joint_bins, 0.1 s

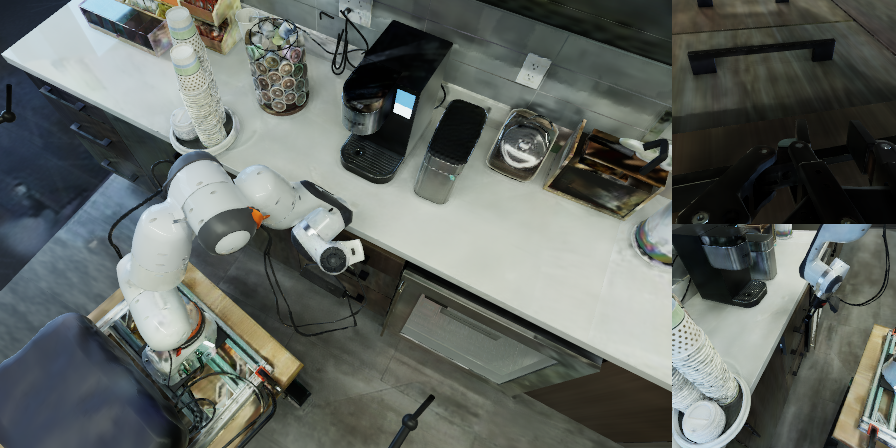R joints -17 25 -2 -136 82 156 -106, 478 -135 -126, 34 28 -90, -20 95 23, 34. Camera 36 -515 1198, 36 30 -89, 65 -76 1

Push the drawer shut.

128 129 129 130 128 129 129 99
